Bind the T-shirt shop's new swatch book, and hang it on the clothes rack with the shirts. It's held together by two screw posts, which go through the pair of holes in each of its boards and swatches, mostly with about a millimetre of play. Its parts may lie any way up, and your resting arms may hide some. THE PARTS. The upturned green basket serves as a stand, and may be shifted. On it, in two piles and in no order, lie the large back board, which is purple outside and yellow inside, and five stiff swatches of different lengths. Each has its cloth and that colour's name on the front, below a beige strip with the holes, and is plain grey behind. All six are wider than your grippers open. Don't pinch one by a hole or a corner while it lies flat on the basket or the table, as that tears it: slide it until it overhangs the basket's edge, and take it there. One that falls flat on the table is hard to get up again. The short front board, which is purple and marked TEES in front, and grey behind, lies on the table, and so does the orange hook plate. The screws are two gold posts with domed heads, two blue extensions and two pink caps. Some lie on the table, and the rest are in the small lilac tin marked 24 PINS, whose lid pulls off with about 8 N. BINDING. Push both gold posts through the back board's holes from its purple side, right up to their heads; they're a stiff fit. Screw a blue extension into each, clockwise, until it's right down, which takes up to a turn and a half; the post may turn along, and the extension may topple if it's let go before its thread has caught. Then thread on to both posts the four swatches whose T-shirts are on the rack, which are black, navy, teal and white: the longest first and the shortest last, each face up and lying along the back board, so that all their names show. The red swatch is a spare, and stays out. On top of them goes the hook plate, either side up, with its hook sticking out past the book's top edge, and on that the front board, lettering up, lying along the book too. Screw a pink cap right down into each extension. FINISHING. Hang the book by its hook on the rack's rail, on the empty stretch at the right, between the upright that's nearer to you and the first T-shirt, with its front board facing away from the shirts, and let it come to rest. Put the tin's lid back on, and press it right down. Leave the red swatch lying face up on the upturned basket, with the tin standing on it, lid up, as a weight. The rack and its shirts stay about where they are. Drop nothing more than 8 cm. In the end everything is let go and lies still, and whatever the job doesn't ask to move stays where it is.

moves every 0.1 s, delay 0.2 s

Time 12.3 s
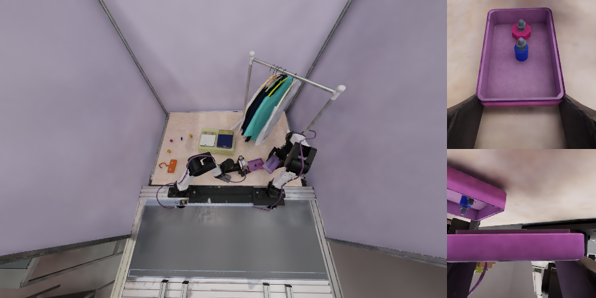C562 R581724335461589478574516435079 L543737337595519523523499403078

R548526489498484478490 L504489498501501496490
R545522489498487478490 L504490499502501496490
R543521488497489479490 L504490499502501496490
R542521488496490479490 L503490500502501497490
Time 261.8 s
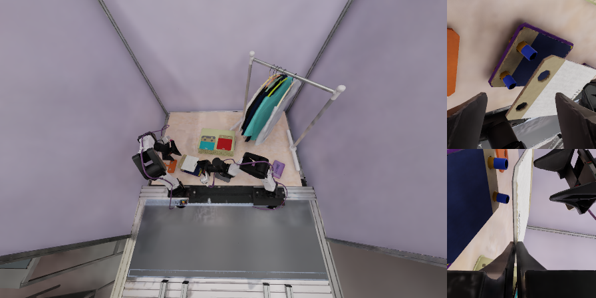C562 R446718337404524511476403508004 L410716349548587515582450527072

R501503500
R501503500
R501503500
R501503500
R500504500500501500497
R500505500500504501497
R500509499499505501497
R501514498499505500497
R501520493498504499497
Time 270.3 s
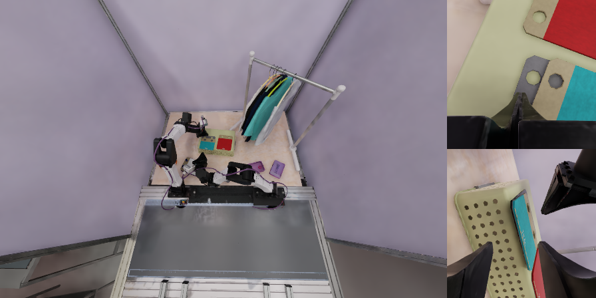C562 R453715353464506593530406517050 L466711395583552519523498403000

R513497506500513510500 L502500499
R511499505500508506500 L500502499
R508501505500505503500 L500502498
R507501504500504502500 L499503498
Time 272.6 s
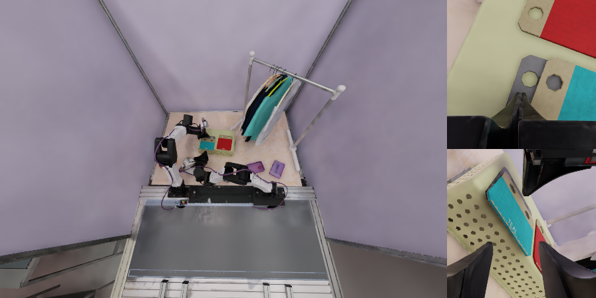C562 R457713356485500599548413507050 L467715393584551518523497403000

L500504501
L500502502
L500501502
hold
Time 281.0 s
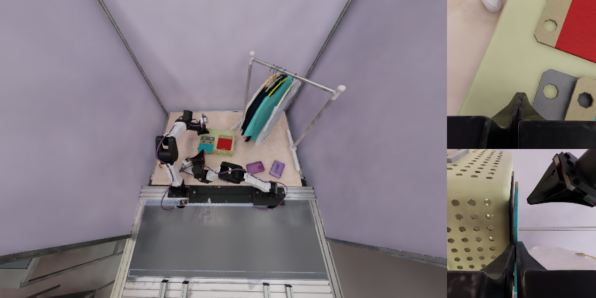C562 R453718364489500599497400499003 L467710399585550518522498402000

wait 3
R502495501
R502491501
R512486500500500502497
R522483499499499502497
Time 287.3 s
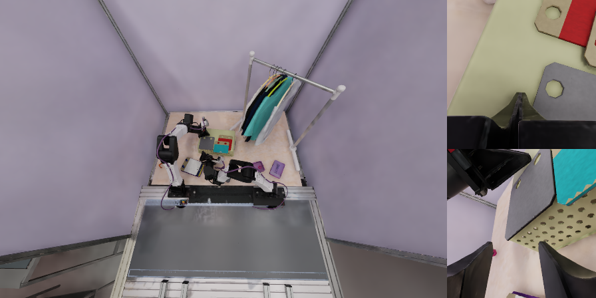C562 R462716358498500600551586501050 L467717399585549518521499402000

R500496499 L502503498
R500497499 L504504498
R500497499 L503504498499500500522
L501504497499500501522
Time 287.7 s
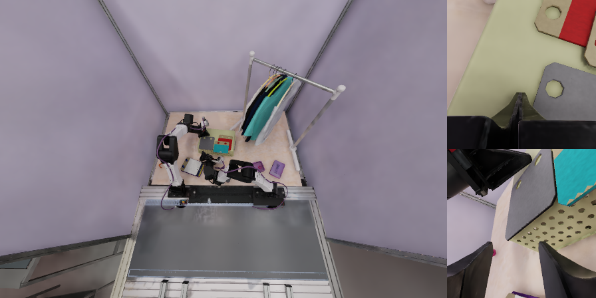C562 R462715358498499600551586501050 L467717399585549518521499402000

L499504498499500501526
L498504498498500501509
L498504497498500501506
L499504498
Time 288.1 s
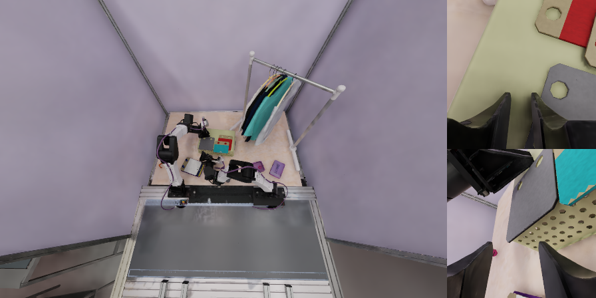C562 R462715358498499600551586502050 L467717399585549518521500402025

L499500495496500502500
L498496492494500502500
L496484495495500502500
L495472499497500502500
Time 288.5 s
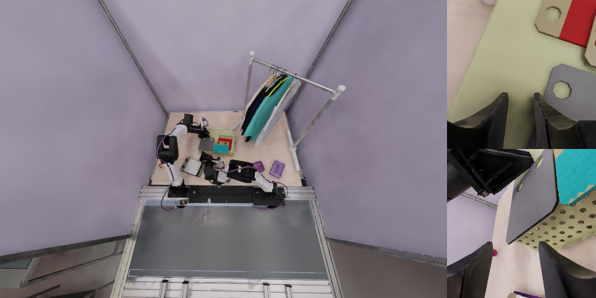C562 R462715358498499600551586502050 L467717399586549518521499402028

L494466505501499501500
L494462512507500500500
L496468512508500500500
L499472511508500500500
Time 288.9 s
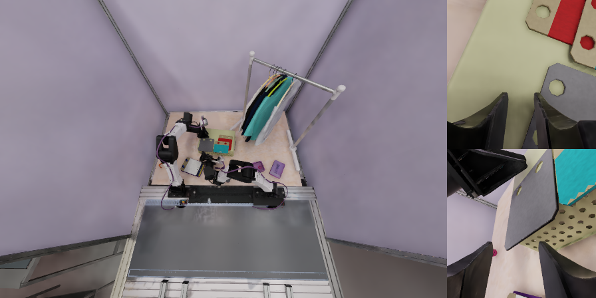C562 R462715358498499600551586502050 L466715396585551514522491403029

L501476509508501500500
L502477510508501500500
L502477510509501500500
L502476511509501499500
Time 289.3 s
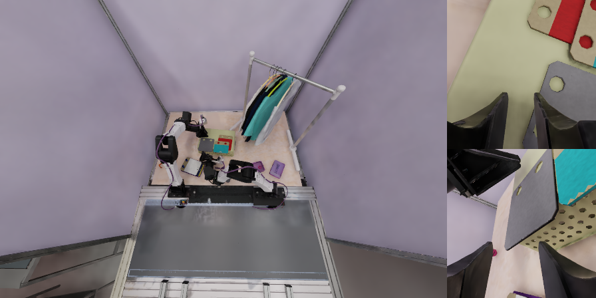C562 R462715358498499600551586502050 L464713396584552514522490403029

L502479510508501499500
L502484507507500500500
L501488503505500500500
L501492501503500500500
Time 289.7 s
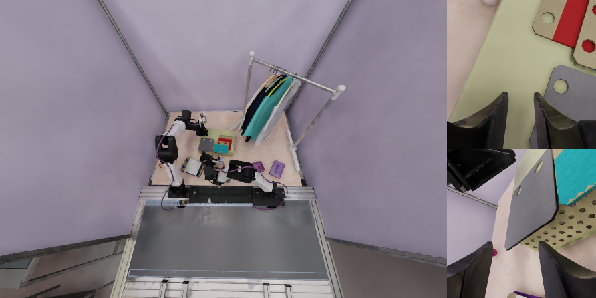C562 R462715358498499600551586502050 L465710399585551516522494403029

L501493501
L501496501
hold
hold
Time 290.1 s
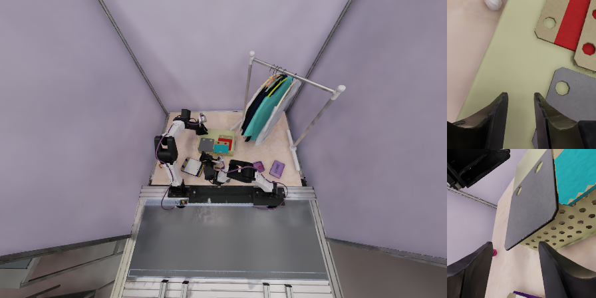C562 R462715358498499600551586502050 L465708399585550517522497402029

hold
hold
hold
R499499501500500510500 L496499495496497501540
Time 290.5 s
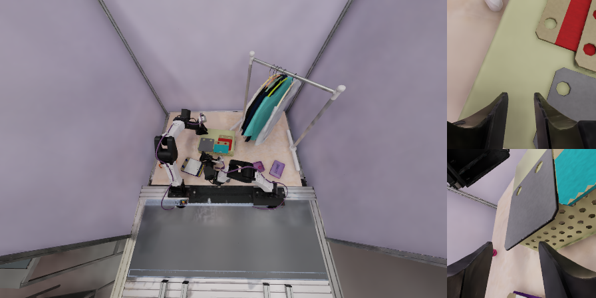C562 R462715358498499600551586502050 L465707399585550518522498402029

R499497503501501519500 L492499490492494501540
R499500504501501528492 L480499475482486503529
R499505505501501532492 L469501461471478505500
R499513507501502532492 L453508444460468506500
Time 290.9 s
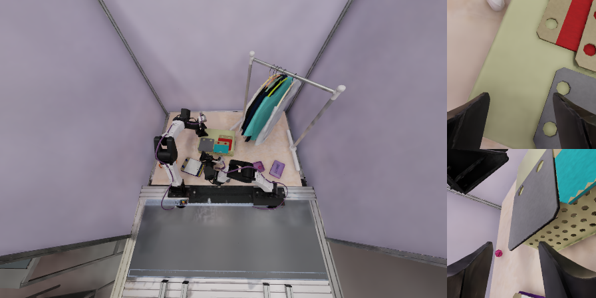C562 R462714358498499600544590502049 L464706399584551519524498403068

R500520508500502531500 L444514436453462507500
R500518511500502526500 L438520428448457506500
R499511515500502523500 L437524425445455505500
R499505518501502517500 L436528423445453503500
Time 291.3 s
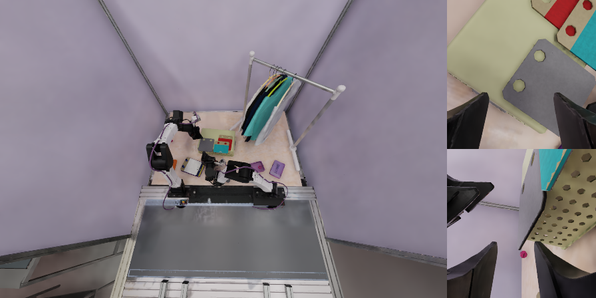C562 R461717358499498600519598502041 L451702388574561527550476417069

R500505521501502511500 L436529422445452502500
R501507521501501506500 L438530426449454501500
R500507519500501504500 L442530431453457500500
R497506514500499503500 L454530440460464498500
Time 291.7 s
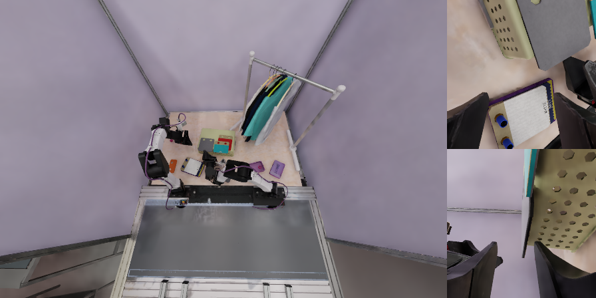C562 R462717361502498600504600502041 L429706370558576529580452464069

R495507510 L464530447465471497500
R495507507500499501484 L480525458473480496500
R494507505500499500484 L489522466478486496500
R495506505500499500475 L499519474482492495500
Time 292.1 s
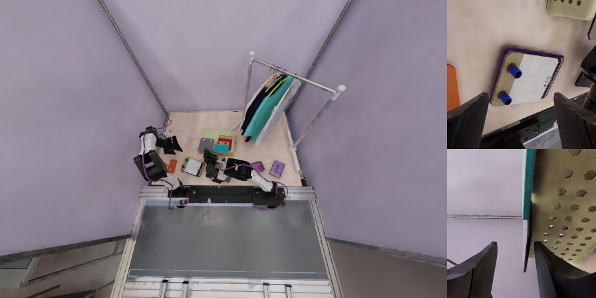C562 R464717364503498600501600502038 L412711357547585525586450510069

R495505505500499500485 L504516480485495495500
R496505505500499499480 L506514483487497494500
R497505505500499499489 L507513484488498494500
R497505505500499499495 L507513484488498494500
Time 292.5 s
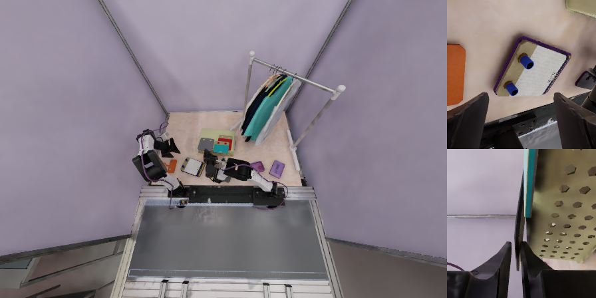C562 R463717365503498600500600502008 L408713354544587523585451520069

R497505504 L507513484488498494500
R497504504 L506512485490498495500
R497504504 L504507490493499497500
R498504505 L502501495497500498500
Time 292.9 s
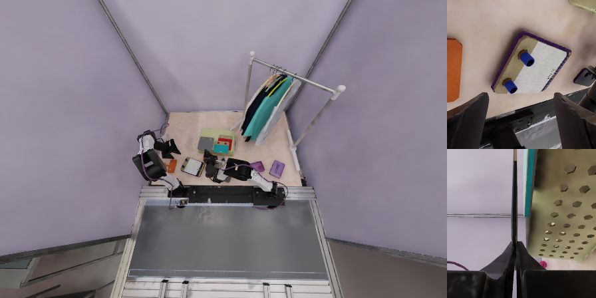C562 R463717364503498600501600502003 L409715351546587518583450524069

R498504503
R499505502
R499505501 L499499502
R499503500 L499499503
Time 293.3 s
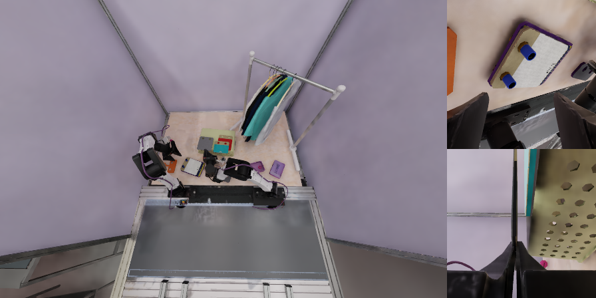C562 R462717365502498600501600502003 L410716349549586514582450528069

L499499503
L499499503
L499499503
L499499503
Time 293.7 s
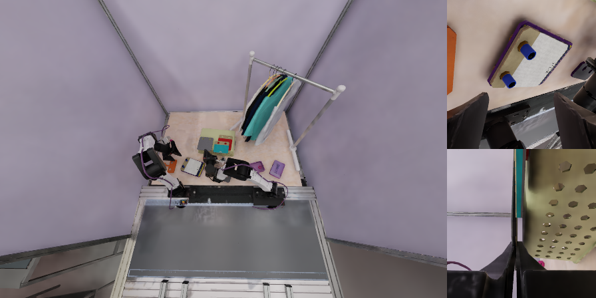C562 R462718365502498600501600502003 L410716349549586513582450528069

L499498503
L499498503
R500496500500500499498 L499498502
R499494500499500497498 L499499502
R499484498499498493498
R499474496499496490498
R506468487498490480498
R514470478498484469498
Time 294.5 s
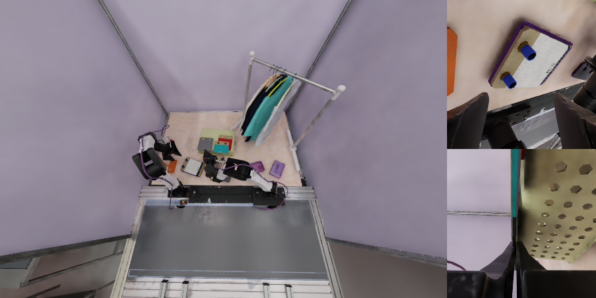C562 R462719365501499600505600501003 L410716349549586514582450527069

R521478469497479459498
R521484465498476454498
R518489462499474452498
R516492460501473451498
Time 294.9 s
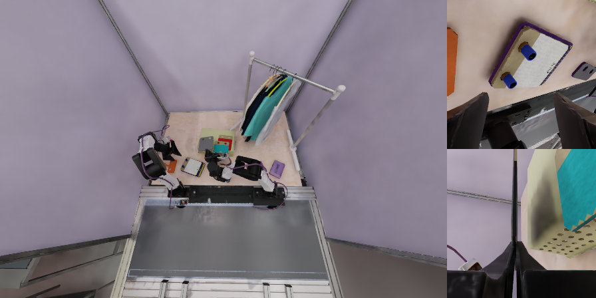C562 R466709361488503599529596500003 L410716349548586514582450527069

R513496462503472452498
R511500464505472452498
R510504466507472451498
R509507466509471450498
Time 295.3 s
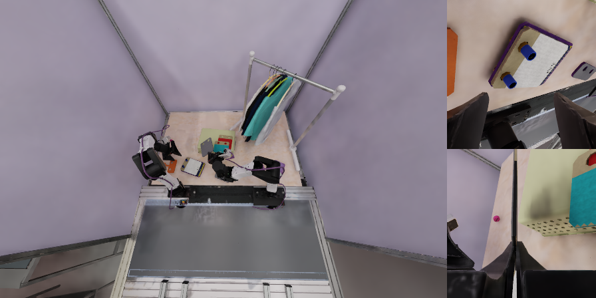C562 R470702352467512594563577512003 L410716349549586514582450527069

R507506465514468449498
R504502465517465448498
R498496466523462450498
R493490468526460452498
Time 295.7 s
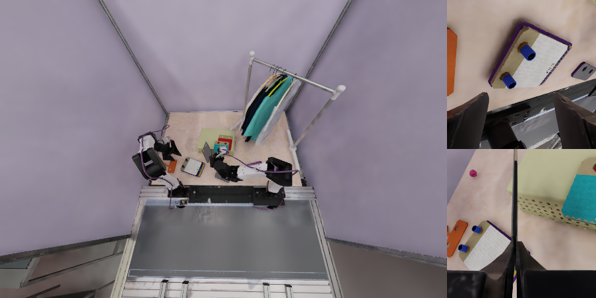C562 R472703343451524583583542537003 L410716349549586514582449527069

R487486471531458456498
R485485473534457458498
R482486475538456461498
R480487477541456463498
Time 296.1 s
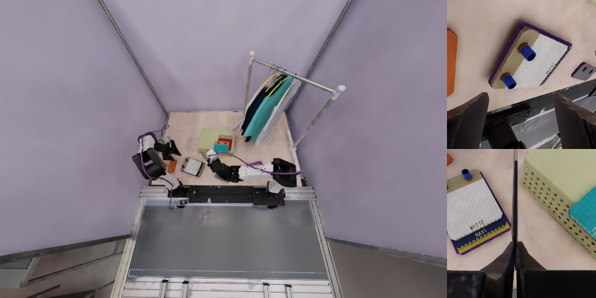C562 R470703335436536568571493570003 L410716349549586514582449527069

R474488480545456468498
R470490484548456472498
R462489488552459478498
R454481492556461486498
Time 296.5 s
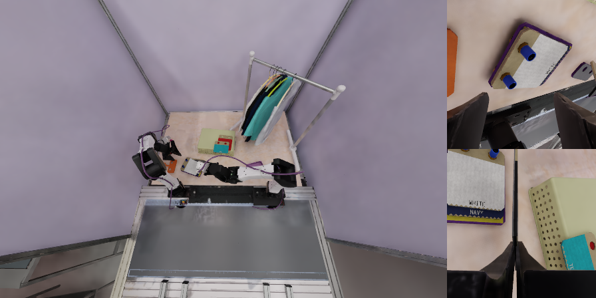C562 R465702329425542551526448581003 L410716349549586514582449527069

R447484498556466492498
R443490504556471496498
R445497510548481500498
R449499514541489504498
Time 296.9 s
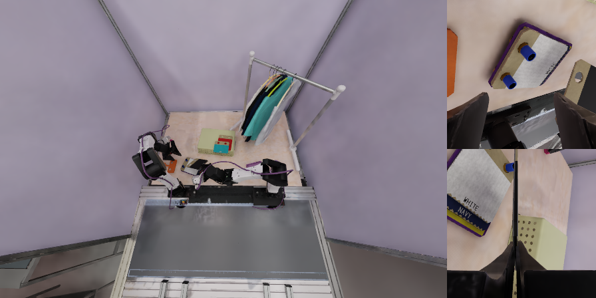C562 R455708328418541540483416551003 L410716349549586514582449527069

R460496515530495507498
R469492514522499510498
R482489510515500510498
R490489507510501509498
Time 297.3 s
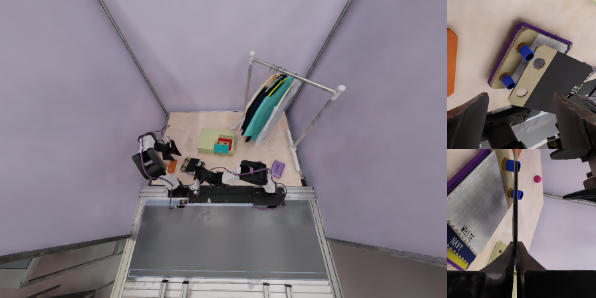C562 R441720330415537538468407518003 L410716349549586514582449527069

R495485506507502509498
R496481506505502509498
R497480506504503508498
R497480505503503508498
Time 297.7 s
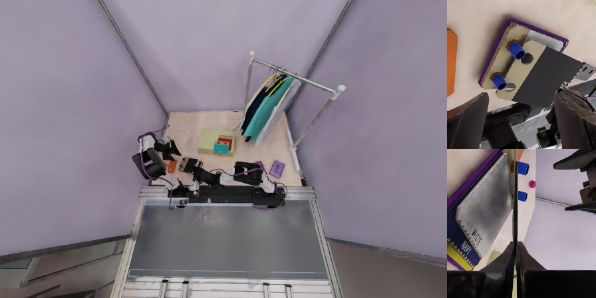C562 R439724330414533539468406510003 L410716349549586514582449527069

R498480505503503508498
R498480505503503508498
R498482505503502507498
R498485503502501506498
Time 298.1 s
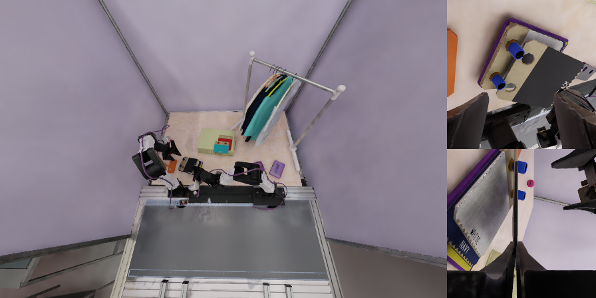C562 R439723331414531540470405510003 L410716349549586514582449527069

R498489502501501504498
R499494501
R500497500
hold
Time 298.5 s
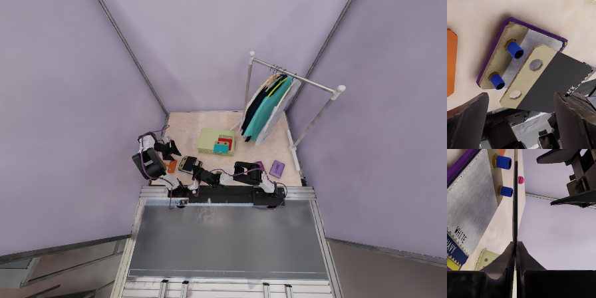C562 R438719332413526542475403508003 L410716349549586514582449527069

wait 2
R500502499
R501503499500501501498
R501506498
R501509498499501501498
R501513498
R501518497
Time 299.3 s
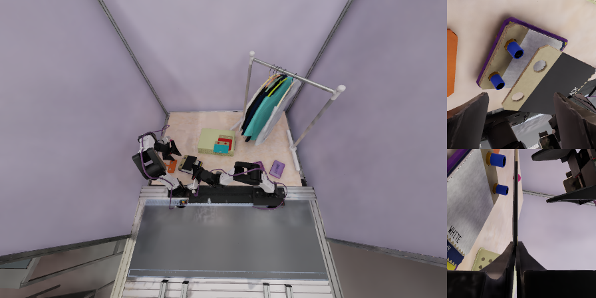C562 R438718332413524543477403508003 L410716349549586514582449527069

R502520497
R502520497498500497498
R502517497
R502515497
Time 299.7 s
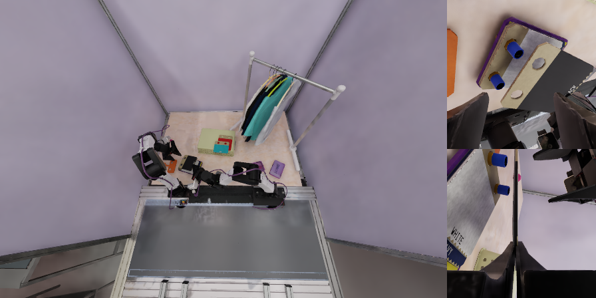C562 R438719332413523544478403507003 L410716349549586514582449527069

R503514497
R503514496
R504514496
R505514496
R506514495
R507514495
R507515495
R506517495
R505518496
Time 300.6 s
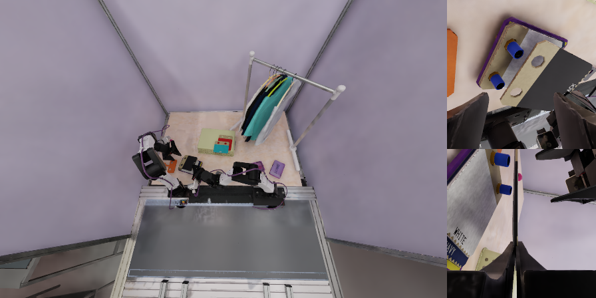C562 R438720332413523544478403507003 L410716349549586514582449527069

R504520496
R504519496
R504516496
R504513496
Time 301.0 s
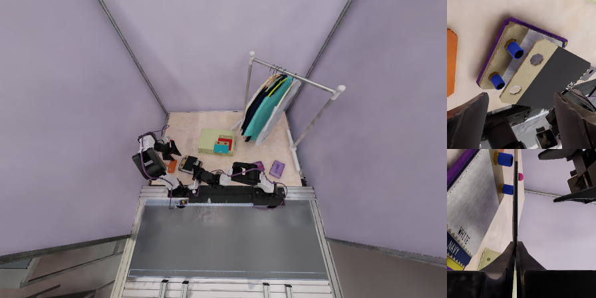C562 R438721332413524544477403508003 L410716349549586514582449527069

R504512496
R504512496
R504512496
R504512496
R504511496
R503510496
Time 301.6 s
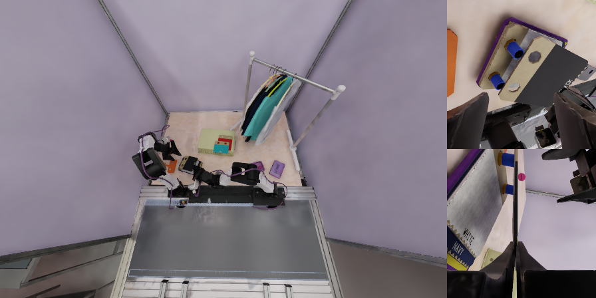C562 R438722332413524544478403508003 L410716349549586514582449527069

R502509497
R501509497500500497498
R501509497500499497498
R501509498500499497498
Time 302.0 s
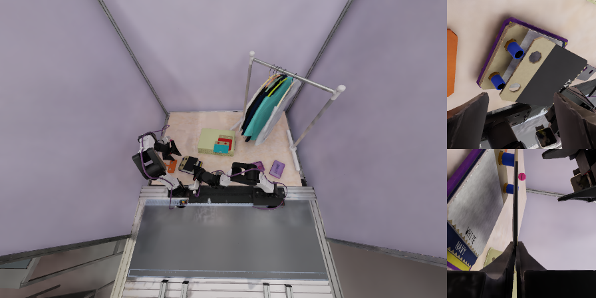C562 R439723332413523544479403509003 L410716349549586514582449527069

R501508499500499497498
R501508499500499496498
R501508499500499497498
R502507499500499497498
R502507499500500497498
R502507500500500497498
R502507500500500497498
R502507500500500497498
R502507500500500497498
R501506500500500497498
R501506500500500497498
R501506500
R501506500
R501505500
R501504500
R501504499
R501504499
R500503499
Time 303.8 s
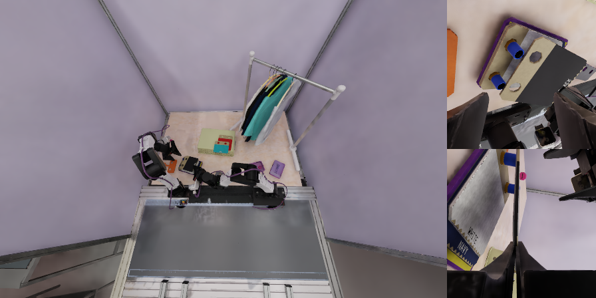C562 R439723332413523544478403508003 L410716349549586514582449527069

R500503499
R500503499
R500503499
R500502500
R500502500
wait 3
R500499500500500499498
